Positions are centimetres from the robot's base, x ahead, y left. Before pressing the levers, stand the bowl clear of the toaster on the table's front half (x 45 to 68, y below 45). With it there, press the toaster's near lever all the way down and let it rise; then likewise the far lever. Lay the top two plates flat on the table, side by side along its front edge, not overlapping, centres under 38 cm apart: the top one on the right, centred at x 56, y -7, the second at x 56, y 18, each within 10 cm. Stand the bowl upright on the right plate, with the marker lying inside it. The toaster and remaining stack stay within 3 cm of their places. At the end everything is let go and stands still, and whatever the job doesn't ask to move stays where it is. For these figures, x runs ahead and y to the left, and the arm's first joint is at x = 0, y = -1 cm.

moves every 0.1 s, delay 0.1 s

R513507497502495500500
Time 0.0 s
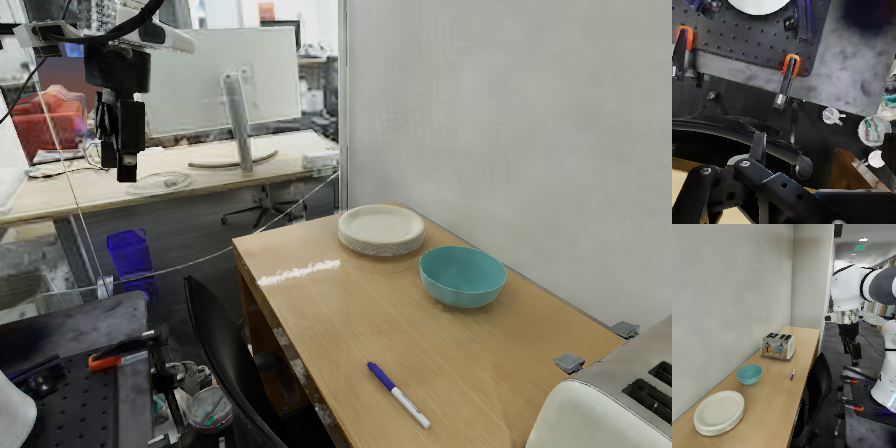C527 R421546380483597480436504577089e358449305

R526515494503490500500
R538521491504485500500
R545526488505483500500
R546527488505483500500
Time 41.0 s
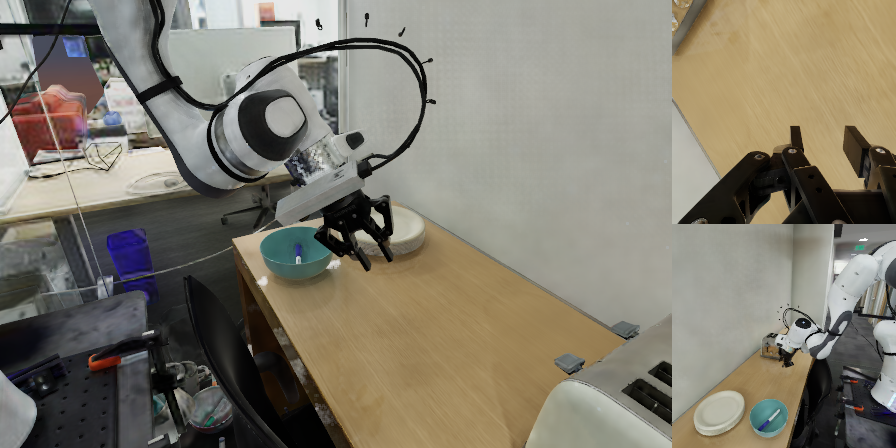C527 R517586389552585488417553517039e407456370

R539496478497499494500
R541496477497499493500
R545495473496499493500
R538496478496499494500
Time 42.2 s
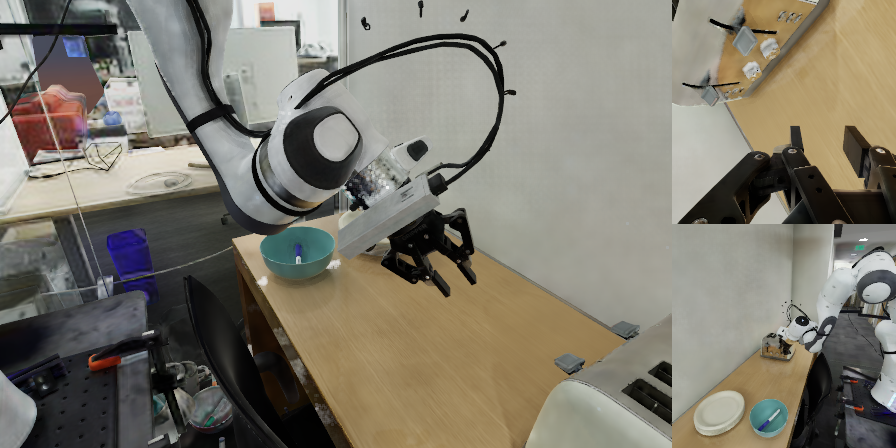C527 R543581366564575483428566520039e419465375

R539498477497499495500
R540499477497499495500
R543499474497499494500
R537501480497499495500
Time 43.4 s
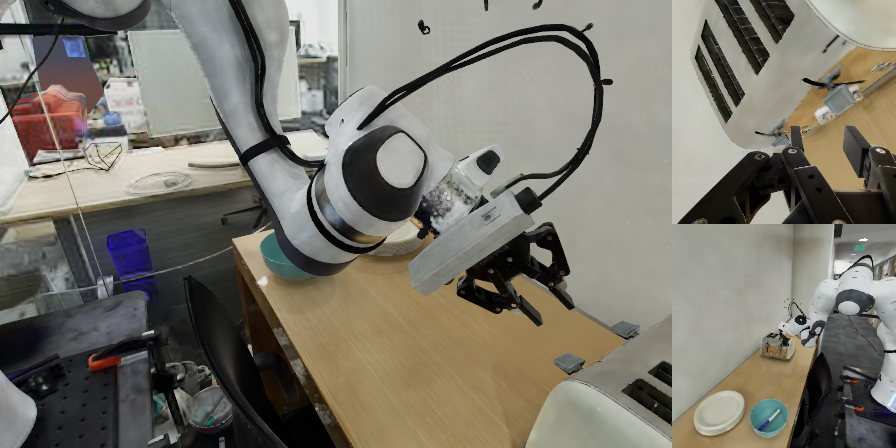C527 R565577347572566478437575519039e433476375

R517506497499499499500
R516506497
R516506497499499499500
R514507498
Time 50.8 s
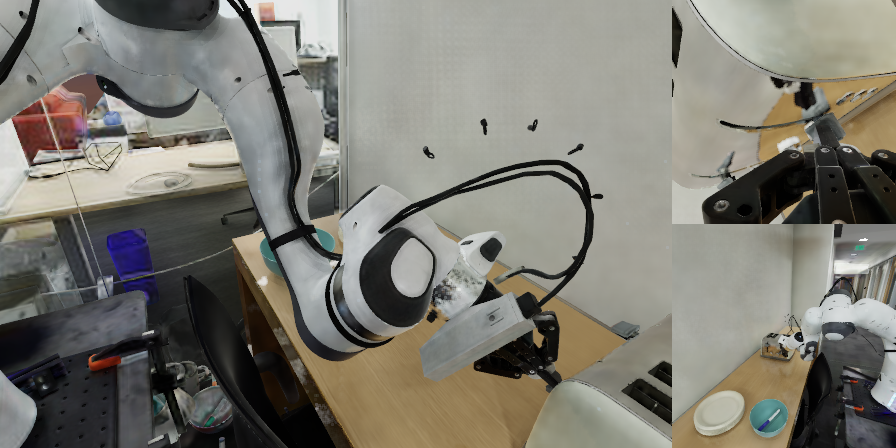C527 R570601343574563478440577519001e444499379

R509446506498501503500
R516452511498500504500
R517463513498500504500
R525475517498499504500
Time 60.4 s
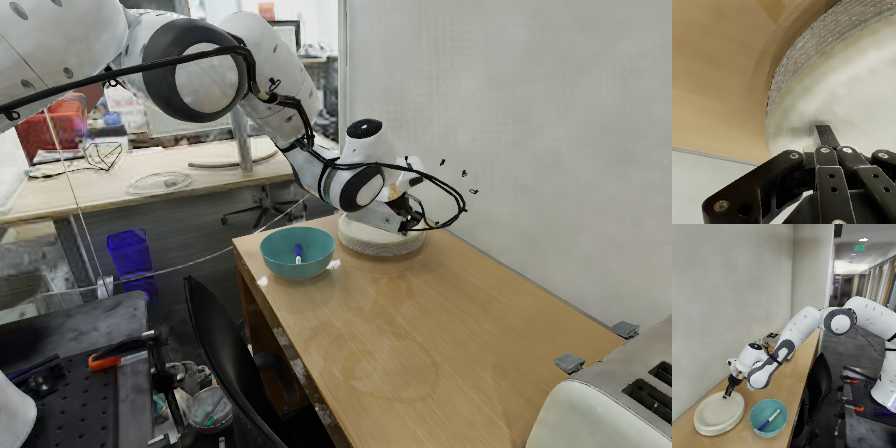C527 R541616472535585539423502564001e449507378

R492503506499497499500
R491503506498497499500
R491503505498497499500
R492503505498498499500
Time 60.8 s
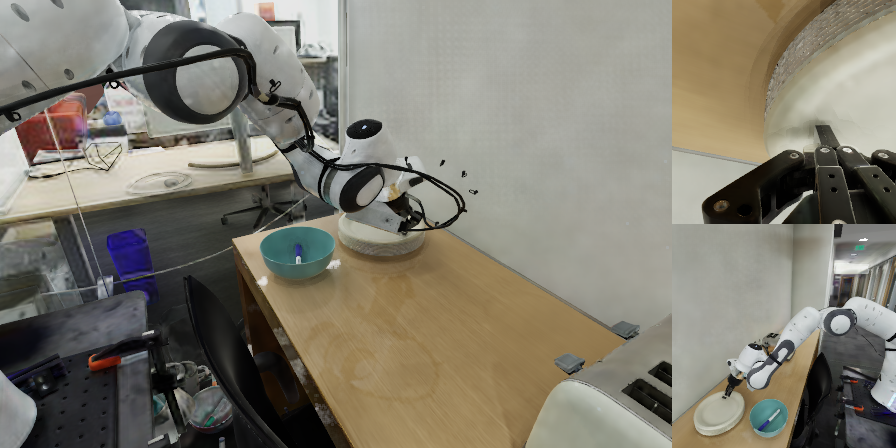C527 R541616473535585540423502564001e448508378

R493503503
R496503500
R499503497
R500503496
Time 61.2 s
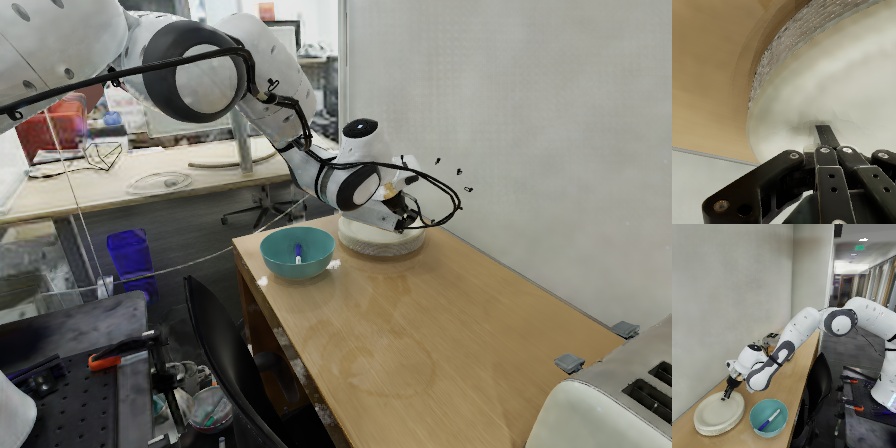C527 R539616475535585540422503562001e448508379

R501503496
R501503496
R501503496
R501503496
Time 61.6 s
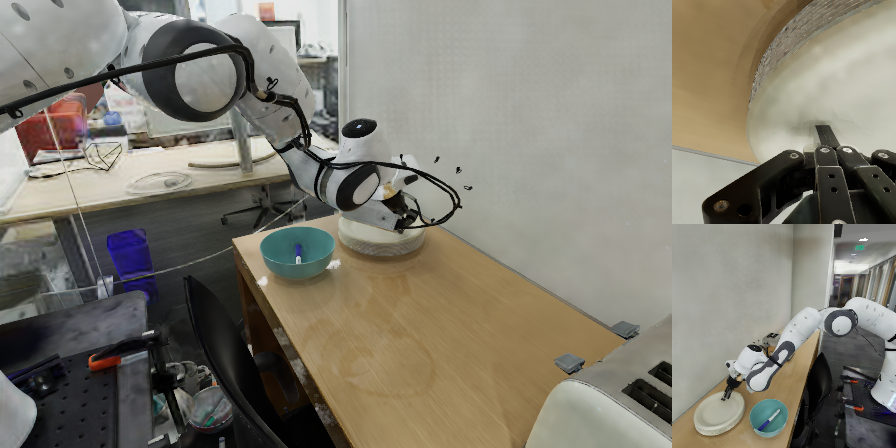C527 R539616475535585539422504562001e447508379

R500503496
R503491495
R505479494
R516478485
R522477480
R525479477
R518483482
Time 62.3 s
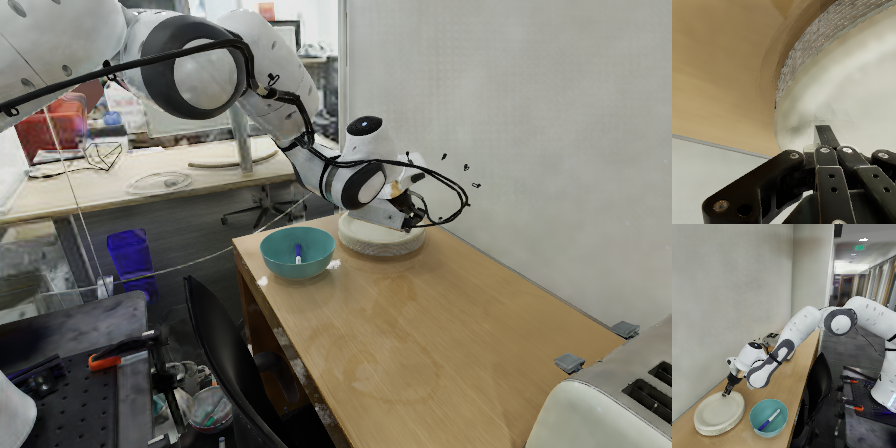C527 R544614471537584539423505563001e448507377

R513486487500498503500
R509489492500497503500
R508490493500497503500
R508491494500497503500
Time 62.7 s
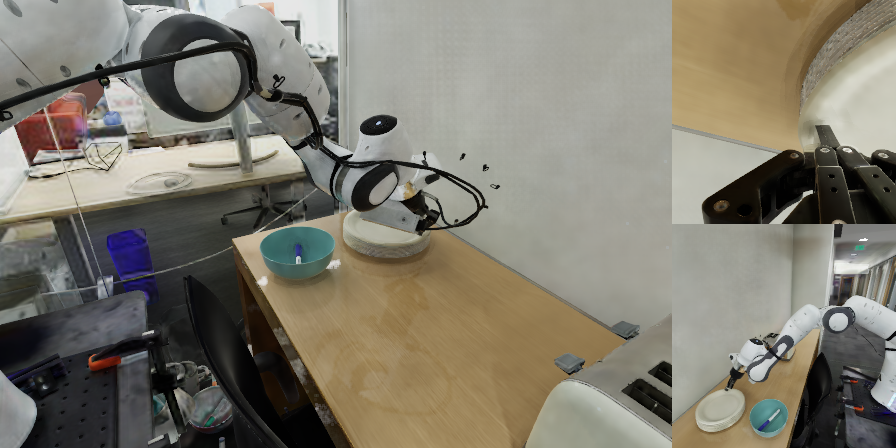C527 R550613465537585538423505564001e451506374

R507492495500498502500
R505493497500498502500
R502496501500498502500
R500499503501498502500
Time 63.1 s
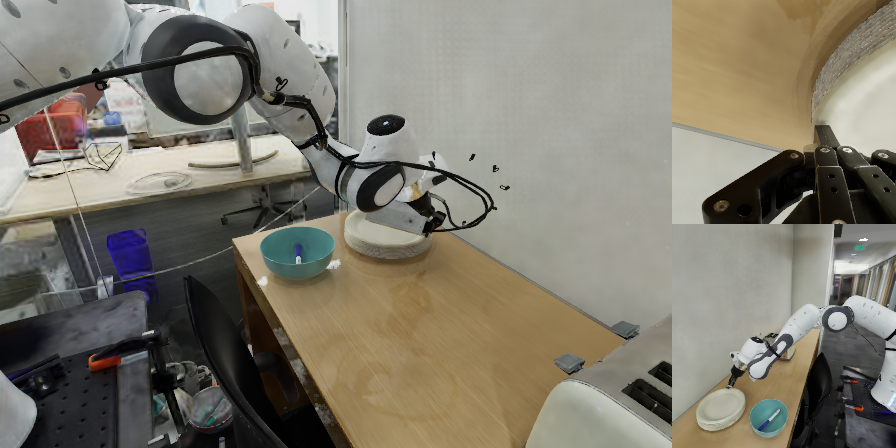C527 R552612463537585538423505564001e452506373

R499502504501498502500
R499503504501498502500
R499503504501498502500
R499502504501498502500
R499502504500498502500
R498502504500498502500
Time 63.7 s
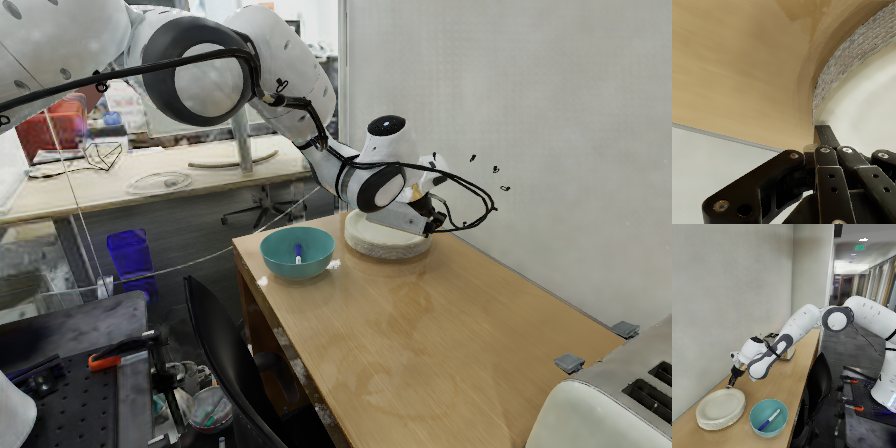C527 R552613463537585538423505564001e452507372

R498502503
R498502503
R499502502
R498502502
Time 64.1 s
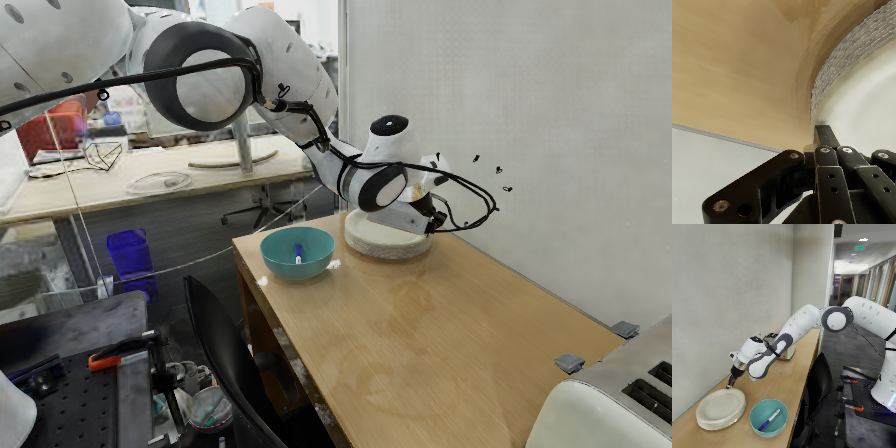C527 R552613463536585539422504563001e453507372

R498502501
R498502501
R498502501
R498496501
R498490500
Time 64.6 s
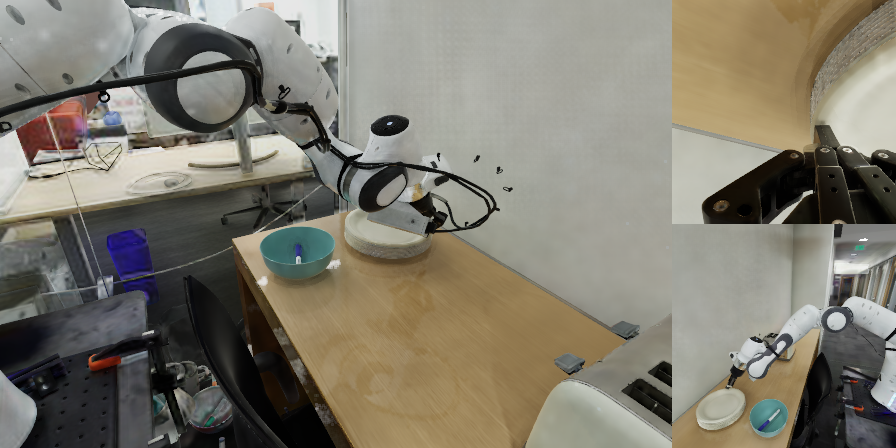C527 R552613463535585539422504563001e453508372

R498485499
R499480497
R506480492
R512479488
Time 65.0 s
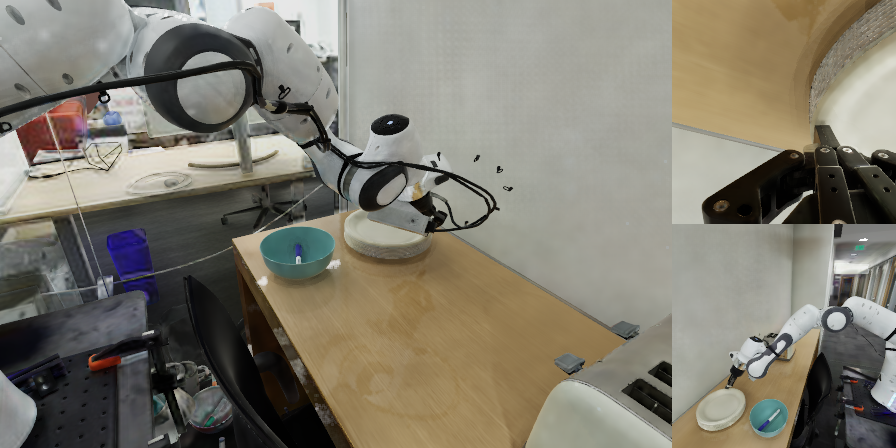C527 R552612464535585539422503563001e453507372

R515486486
R514492487
R509499492
R505503498
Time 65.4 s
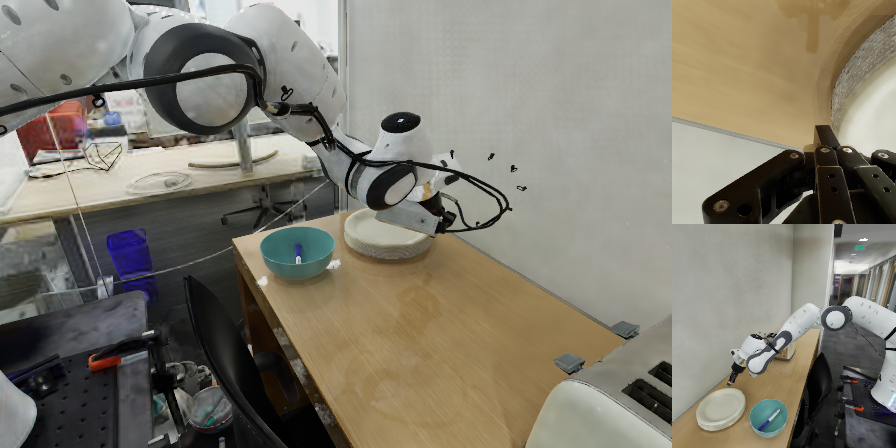C527 R556611459535586538422503563001e455507369

R502505503
R502503505
R503501505
R504499504
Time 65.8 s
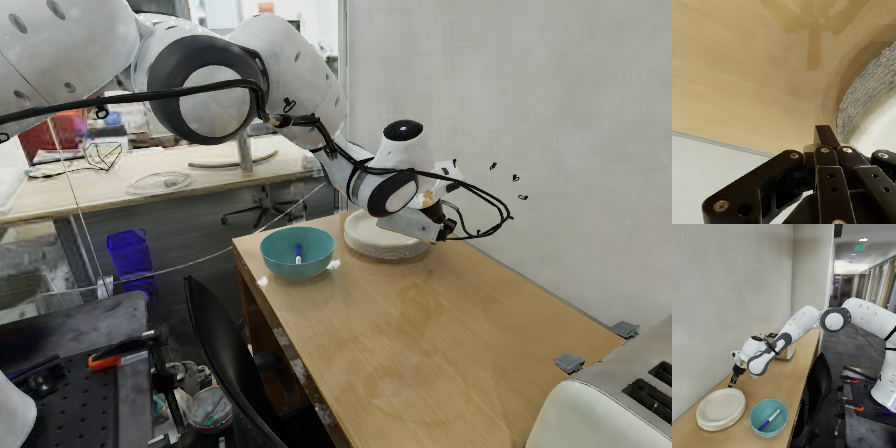C527 R556615458534586538422503562001e455510369

R504499504
R504499504
R504497505
R504494505
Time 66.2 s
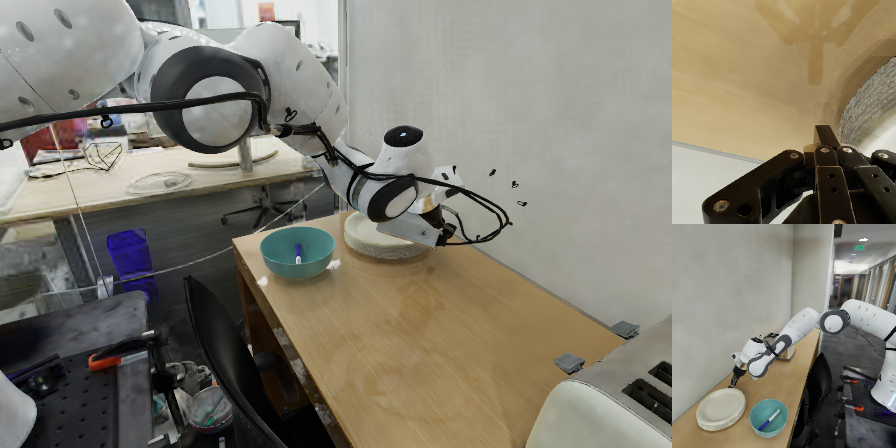C527 R556618458533586538422503562001e456512369

R504491505
R504490505
R504489505
R503490504
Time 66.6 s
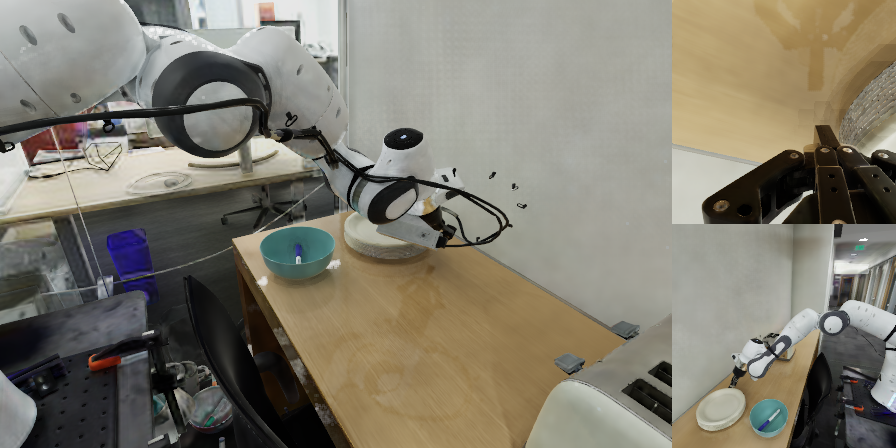C527 R556618458533586538422503562001e456513369

R502491504
R501494502
R500496501
R500497500
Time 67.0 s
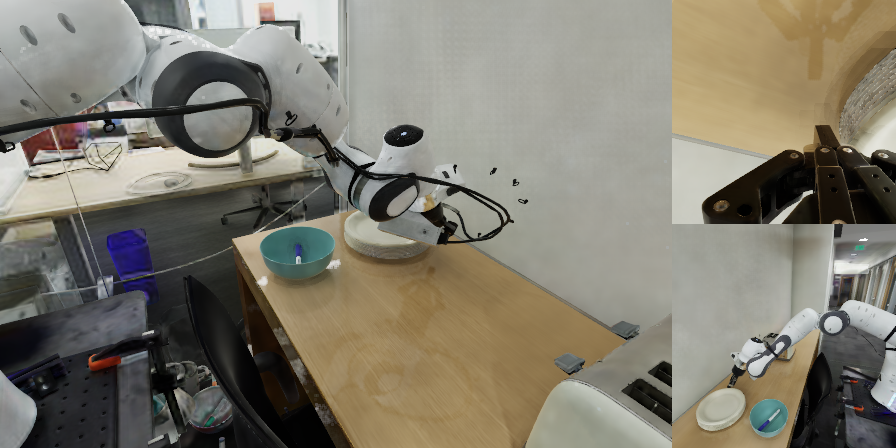C527 R557617459534586539422503562001e456513370

R500498499
R500498498
R500498498
R500498498
R499499498
R499499498
R499500498
